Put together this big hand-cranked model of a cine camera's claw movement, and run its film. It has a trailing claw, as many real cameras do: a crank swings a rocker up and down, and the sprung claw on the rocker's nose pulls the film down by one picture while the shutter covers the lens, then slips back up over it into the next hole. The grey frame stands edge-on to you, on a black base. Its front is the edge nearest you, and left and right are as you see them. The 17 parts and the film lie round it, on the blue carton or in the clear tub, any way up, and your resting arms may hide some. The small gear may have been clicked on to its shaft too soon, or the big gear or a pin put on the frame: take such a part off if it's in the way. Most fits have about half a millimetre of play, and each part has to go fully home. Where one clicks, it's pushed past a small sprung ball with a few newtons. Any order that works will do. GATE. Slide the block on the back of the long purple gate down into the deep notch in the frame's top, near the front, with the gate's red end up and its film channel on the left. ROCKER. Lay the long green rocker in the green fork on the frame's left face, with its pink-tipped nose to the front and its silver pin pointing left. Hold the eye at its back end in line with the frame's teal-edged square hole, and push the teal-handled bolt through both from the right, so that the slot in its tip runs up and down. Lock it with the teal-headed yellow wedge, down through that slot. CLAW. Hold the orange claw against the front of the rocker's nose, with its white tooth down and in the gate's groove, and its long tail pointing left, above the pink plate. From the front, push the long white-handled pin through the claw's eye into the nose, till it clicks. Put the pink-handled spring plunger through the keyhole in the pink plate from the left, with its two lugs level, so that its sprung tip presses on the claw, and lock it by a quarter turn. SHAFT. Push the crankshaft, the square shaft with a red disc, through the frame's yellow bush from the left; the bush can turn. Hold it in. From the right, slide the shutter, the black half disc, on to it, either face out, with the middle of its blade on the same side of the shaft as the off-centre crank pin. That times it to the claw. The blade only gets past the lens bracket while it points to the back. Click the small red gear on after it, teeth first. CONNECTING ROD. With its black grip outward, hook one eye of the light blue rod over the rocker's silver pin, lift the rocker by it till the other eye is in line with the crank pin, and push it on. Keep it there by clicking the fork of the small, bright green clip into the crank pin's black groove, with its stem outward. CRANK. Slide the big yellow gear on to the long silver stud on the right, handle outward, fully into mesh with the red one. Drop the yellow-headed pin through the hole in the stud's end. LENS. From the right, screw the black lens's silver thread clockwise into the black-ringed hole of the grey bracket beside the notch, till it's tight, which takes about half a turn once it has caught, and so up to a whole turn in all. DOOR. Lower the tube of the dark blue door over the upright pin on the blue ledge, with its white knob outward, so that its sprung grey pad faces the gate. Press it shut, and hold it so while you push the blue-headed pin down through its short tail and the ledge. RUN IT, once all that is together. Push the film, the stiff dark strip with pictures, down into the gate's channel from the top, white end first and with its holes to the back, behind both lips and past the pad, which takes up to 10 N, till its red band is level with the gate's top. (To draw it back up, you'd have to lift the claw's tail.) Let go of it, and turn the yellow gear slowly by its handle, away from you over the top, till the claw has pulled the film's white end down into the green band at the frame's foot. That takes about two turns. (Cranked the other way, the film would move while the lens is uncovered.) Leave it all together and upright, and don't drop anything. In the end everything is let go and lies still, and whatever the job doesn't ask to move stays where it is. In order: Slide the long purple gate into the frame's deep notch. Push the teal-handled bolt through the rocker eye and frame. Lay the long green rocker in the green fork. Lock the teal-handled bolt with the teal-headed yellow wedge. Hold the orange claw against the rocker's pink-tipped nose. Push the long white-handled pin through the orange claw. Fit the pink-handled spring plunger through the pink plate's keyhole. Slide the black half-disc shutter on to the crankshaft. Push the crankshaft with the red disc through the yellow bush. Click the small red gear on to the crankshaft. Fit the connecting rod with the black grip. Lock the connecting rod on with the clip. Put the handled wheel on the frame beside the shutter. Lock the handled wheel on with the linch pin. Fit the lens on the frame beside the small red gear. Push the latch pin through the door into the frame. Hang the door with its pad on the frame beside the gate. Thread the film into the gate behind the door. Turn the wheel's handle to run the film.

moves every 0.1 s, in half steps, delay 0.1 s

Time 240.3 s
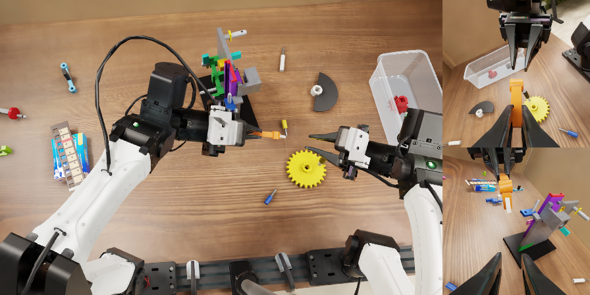C569 R540664318413531539530469590020 L513654315595532506494536407009

R516534581461526482500 L443516509481444513492
R520540585459532480505 L442522507482444509492
R521540589459536478505 L441520511484444507492
R519526565471530482500 L457522514484458505492
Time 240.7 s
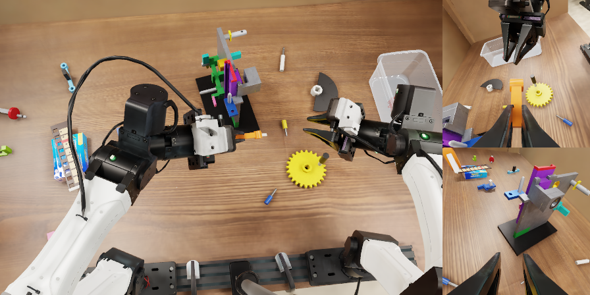C569 R541671330420545540537485592024 L505654313589536528517532407009

R519528565473532485500 L457520516486458501492
R518528575473534485500 L451526513486456499492
R515522567479528487500 L457522512488464499492
R516526569477532487500 L455516512488462497492
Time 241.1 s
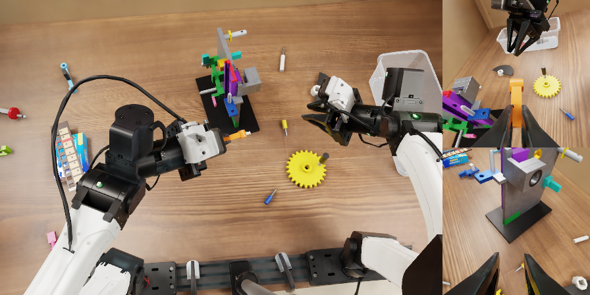C569 R543676339429557542548495588024 L499654313583536543534530411009

R516528577479536485500 L451520511488458497492
R514520569483532487500 L457522510488464497492
R516528571483538487505 L453520512490462495492
R516528579483540487505 L447524511488458493492
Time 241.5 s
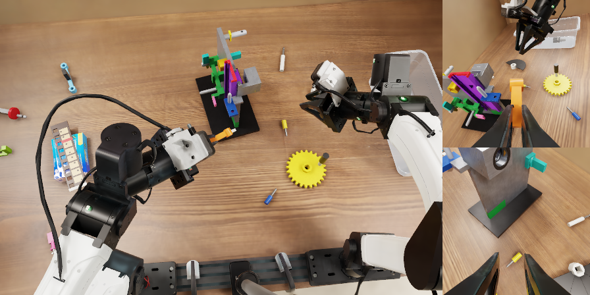C569 R544681348438565545559500581026 L493654312576534556549527417009

R512522571487536489500 L455526512488464493492
R514528573487540489500 L453520512490462491492
R514528581489544487500 L447522511491458489492
R512522571491538489500 L453524512490464491492
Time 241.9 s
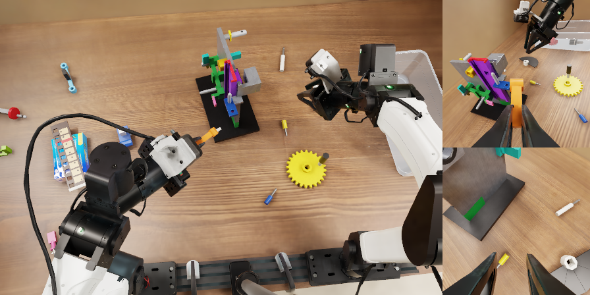C569 R544687358449571548571503571028 L487655311567530568564524427009

R512528571489542489500 L449522511493462488492
R512528581493548490500 L445524511493458486492
R508520571496540492500 L453522510493464488492
R510528569494546492506 L449518511495462486492
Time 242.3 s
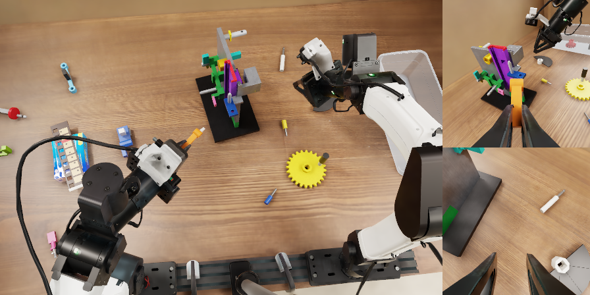C569 R544693368460576551582504557028 L481656311557526578576519438009

R510530579496550492506 L443522511495460482492
R506520568500542494500 L453520510495466486492
R507526566500546494500 L449520509497464484492
R506528574502552494500 L444520507497460480492
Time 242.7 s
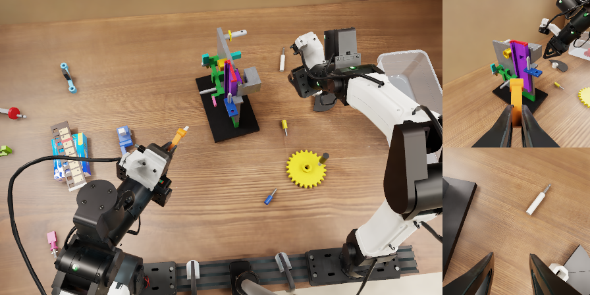C569 R544699376472579555591504542034 L475657311546521586586512451009

R500536586506558494500 L436524505499456476492
R500542580506562496500 L432522506499454474492
R507526556506550496500 L447520509497464480492
R509518553510546497500 L465516510497476488492
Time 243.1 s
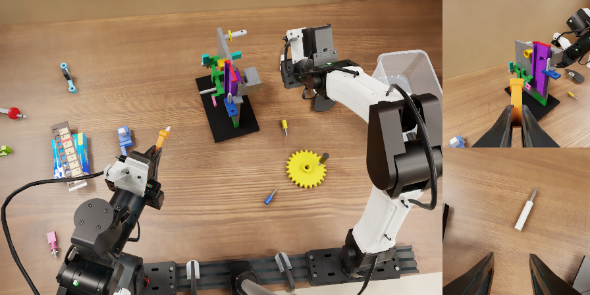C569 R541707386486579559598502521034 L467659310532514594594503467009

R507510554514544497500 L480514509494484494492
R501514554514542499500 L486512507496490498492
R502514538508534498500 L488510507496492500492
R504508532510530499500 L492510506496494500492
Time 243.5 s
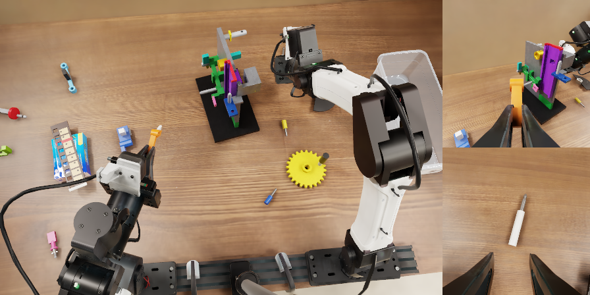C569 R541711392496578563600501506034 L465659311528514595596500472009

R502500534512528499500 L494510506
R500502532512526499500 L496508504
R498504530512524499500 L498508504
R501504528510524499500 L500504502
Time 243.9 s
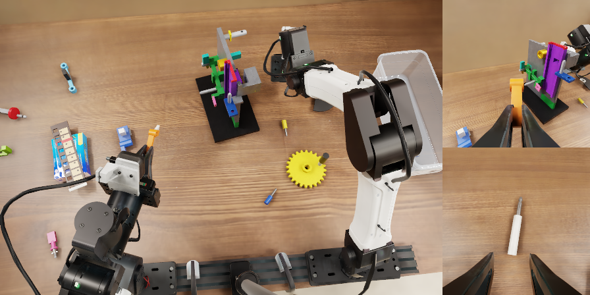C569 R540713394501576565600501497034 L464660311526514595597499474009

R499502528510522497500 L500504502
R499500528512522499500
R501498522510518499500
R503496518508516496500
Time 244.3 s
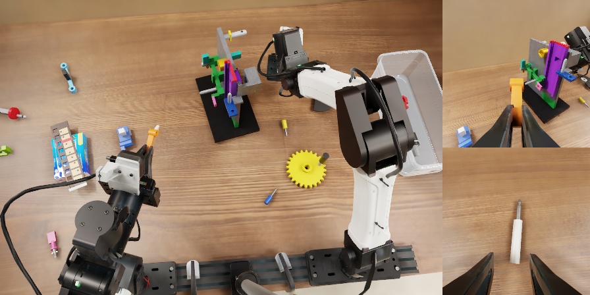C569 R540715396505575566600501490034 L464660312526515595597499474009

R503490518508512496500
R501490516508510496500
R501492514508508496500
R499492514506508496500
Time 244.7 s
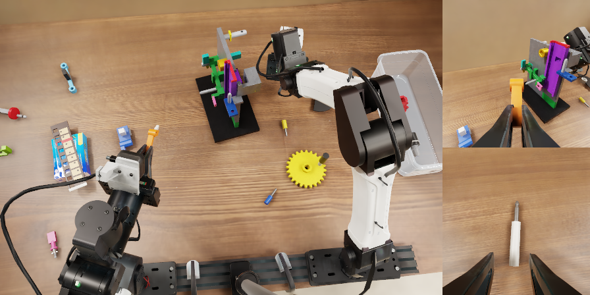C569 R540715397508574567599501488034 L464660312525515596597499474009

R499494512506506498500
R502496508504504498500
R504498502
hold
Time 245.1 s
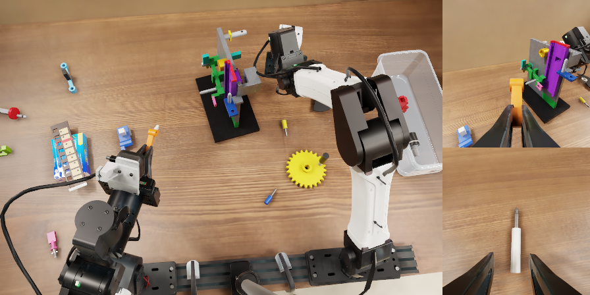C569 R540714399510572569599500485034 L464660312525515596597499474009

hold
hold
hold
R505510512500502502500
R511520521
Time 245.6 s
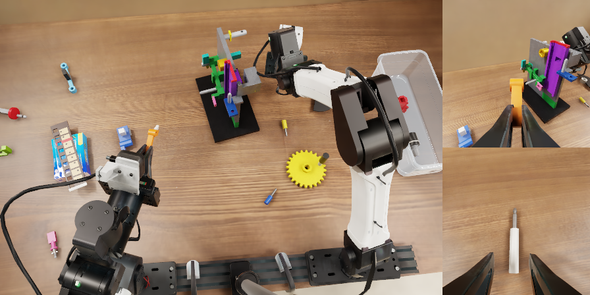C569 R540714399511572569599500485034 L464660312525515596597499474009

R517526525
R513520515
R515514515
R511510517
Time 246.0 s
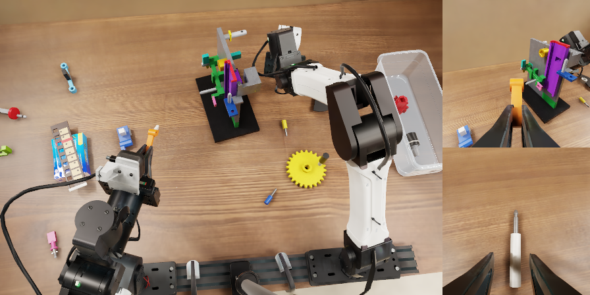C569 R541718402511572568599500484034 L464660312525515596597499474009

R509512518
R509514513
R509512513
R509510513
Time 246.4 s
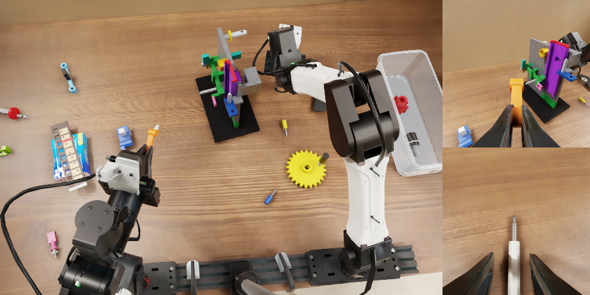C569 R541720404512572569599500483034 L464660312525515596597499474009

R507512514
R507512512
R506510508
R506506504
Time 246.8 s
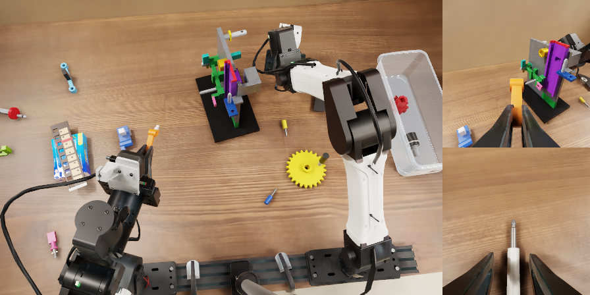C569 R541721405512572569598500483034 L464660312526515595597499474009

R506502504
R506502504
R506502502
R506502502
R506502502
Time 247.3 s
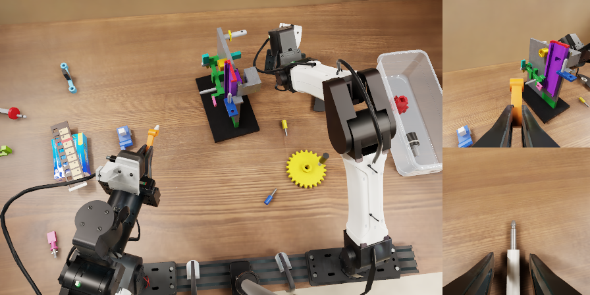C569 R542721406511572569599501483034 L464660312526515595597499474009

hold
hold
hold
hold
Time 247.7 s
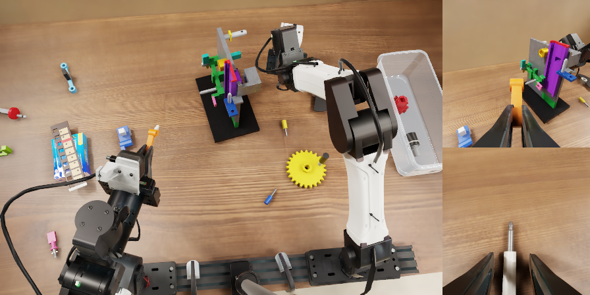C569 R542722406510572569599501484034 L464660312526515595597499474009

R500500500500502500466
R500500500500502498466
R500500498500502500489
R500500498500502500491
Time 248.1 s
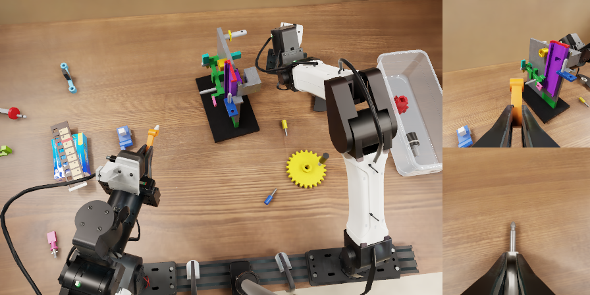C569 R542722406510572569599501485010 L464660312526515595597499474009

R500500498500502500491
R500500498500502500491
hold
hold
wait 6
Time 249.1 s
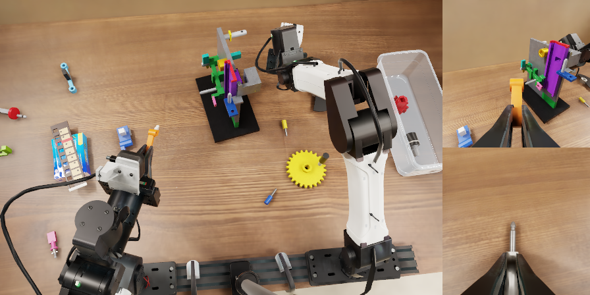C569 R542722406511572569599501484010 L464660312526515595597499474009

R502486500
R502472500
R494446494
R489422485
R490426461506500504491
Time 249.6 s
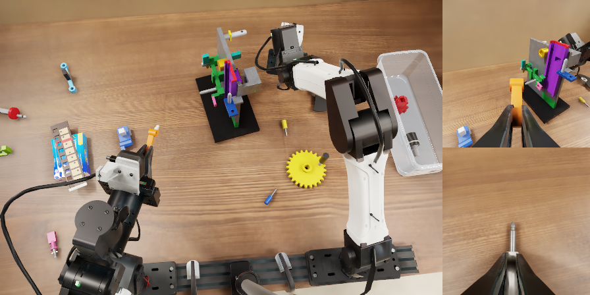C569 R543721404512575565599499483010 L464660312526515595597499474009

R491432443512500507491
R492454431508498504491
R492478429504500504491
R493486436
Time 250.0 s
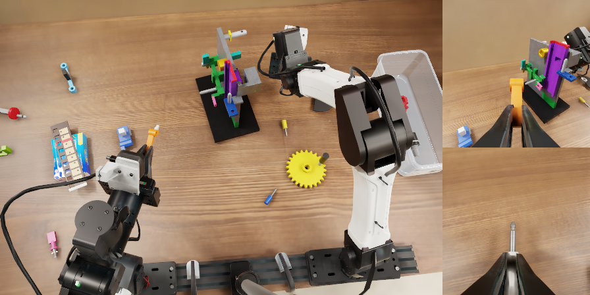C569 R543715395511574567599501483010 L464660312526515595597499474009

R495484442
R494480454506500504491
R495476472506500504491
R495484484506500502491
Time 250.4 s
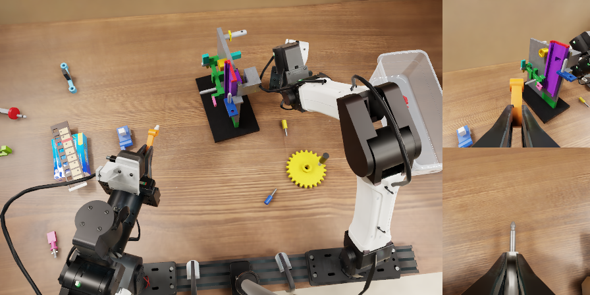C569 R543717387511574566598502482010 L464660312526515595597499474009

R495492490506498502491
R495498490
R495502488
R495508488
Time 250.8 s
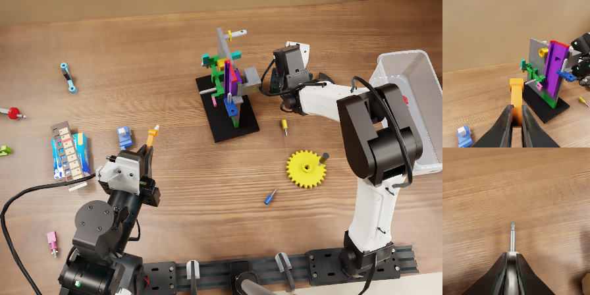C569 R543717387510573568598503482010 L464660312526515595597499474009

R495512488
R495518488
R495518486
R495518486
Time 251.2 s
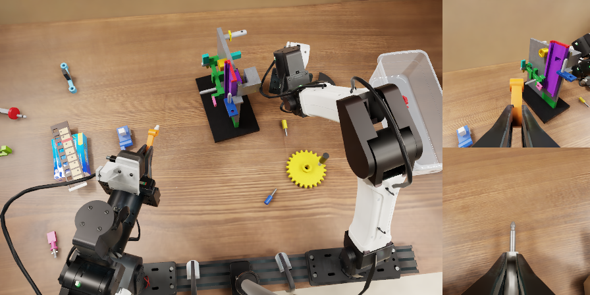C569 R543717388510571570598504482010 L464660312526515595597499474009

R497518484
R495518484
R497518484
R497518484
R497514488
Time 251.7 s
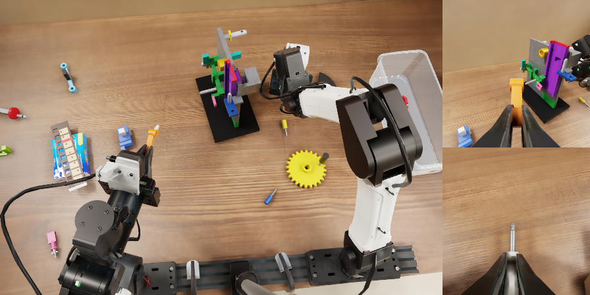C569 R543718387510572569598504482010 L464660312526515595597499474009

R496508494
R496504498
hold
hold
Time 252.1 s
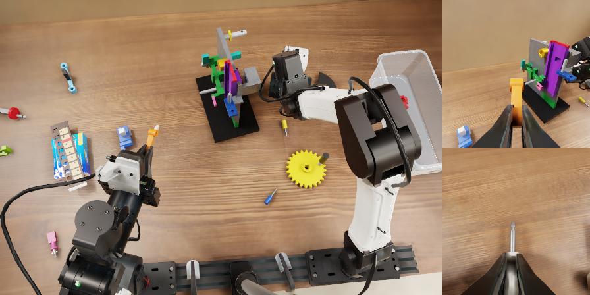C569 R542719386510572568598503483010 L464660312526515595597499474009

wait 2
R500506500500500498491
R500512500
R500516498
R502518498
R504510500
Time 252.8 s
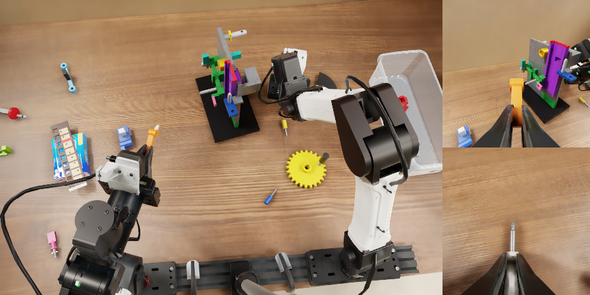C569 R542721386509572568598503483010 L464660312526515595597499474009

R502504500
hold
hold
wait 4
R500500500
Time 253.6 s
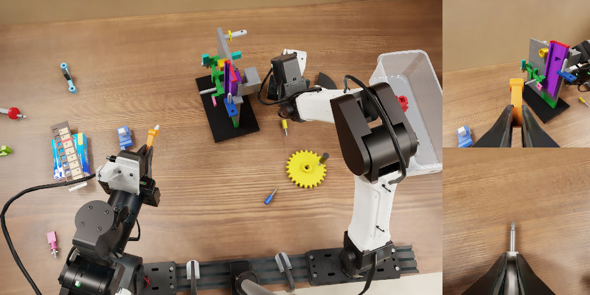C569 R542722386510572569598503483010 L464660312526515595597499474009

R500500500500500500514
R500500500500500502514
R500500500500500502511
hold
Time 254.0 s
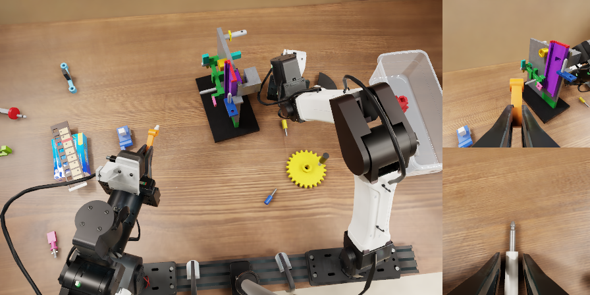C569 R542722386510572569598503483022 L464660312526515595597499474009

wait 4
R497488490
R495478478
R496466466
R494454462504498502500
R494438460512496503500
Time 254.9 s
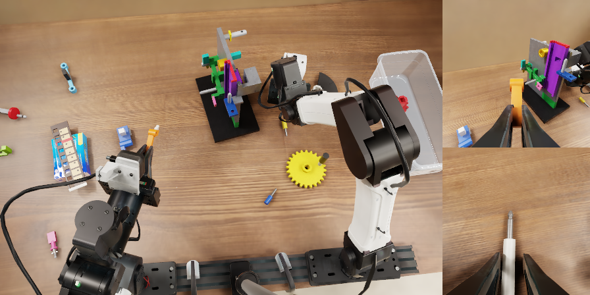C569 R542722381510574567599502483023 L464660312526515595597499474009

R496424458520496503500
R496426456530496502500
R496436458532498498500
R498456462526498493500
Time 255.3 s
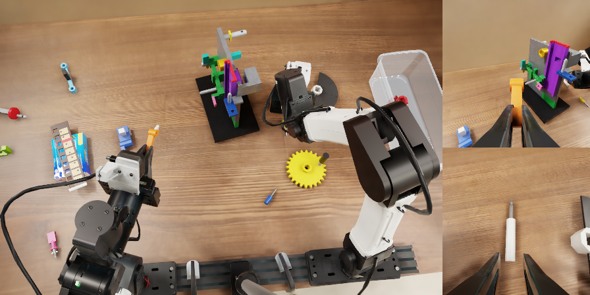C569 R541714373506565575599506486023 L464660312526515595597499474009

R499480478520502491500
R498490492516506491500
R498498496515506491500
R500510496509508490500
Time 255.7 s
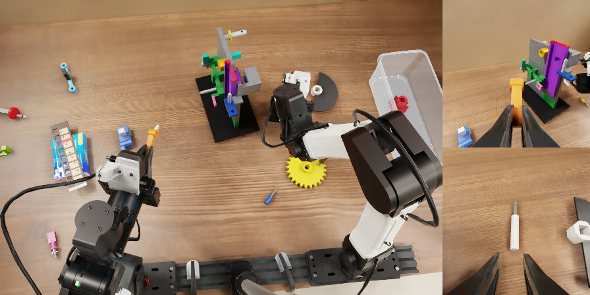C569 R539712370507557582599506487023 L464660312526515595597499474009

R502518492505508488500
R502514494507508490500
R500510496508506492500
R502514496506506492500
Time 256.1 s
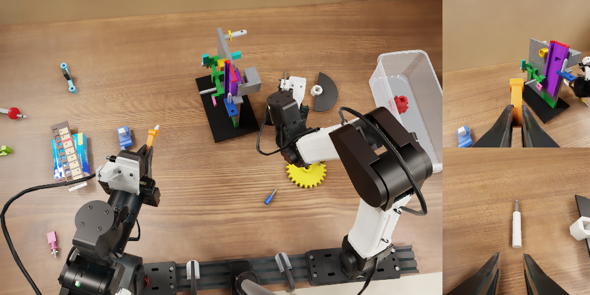C569 R539715370511554584599504485023 L464660312526515595597499474009

R502510496504506492500
R504502496502504494500
R504496498502504496500
R504494500
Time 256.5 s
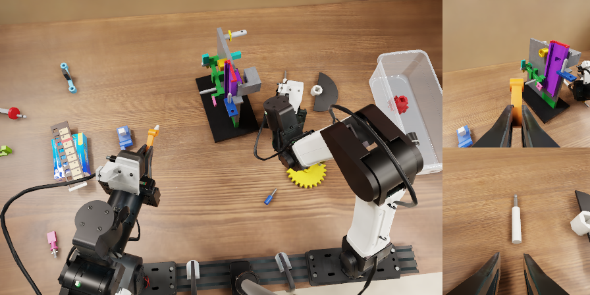C569 R539717369513553584599502484023 L464660312526515595597499474009

R502492502
R502494502
R500494502
R500494502
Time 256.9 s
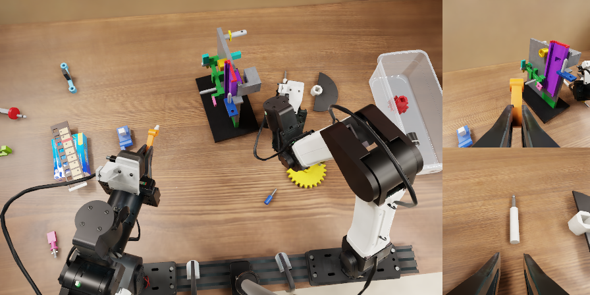C569 R539717369514553584598501483023 L464660312526515595597499474009

R500494502
R498496502
R498496502
R498496502
